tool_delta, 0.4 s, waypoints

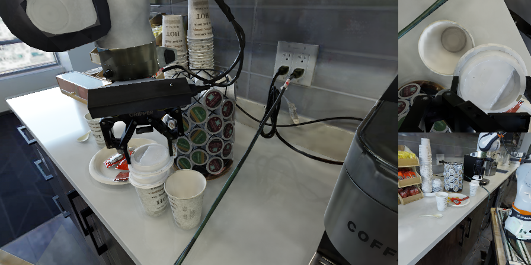R -105 280 375, 3 100 1, -97 3 -24, 79. Camera 456, -1 52 86, 100 3 0

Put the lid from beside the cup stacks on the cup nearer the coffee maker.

R501519502496500501460
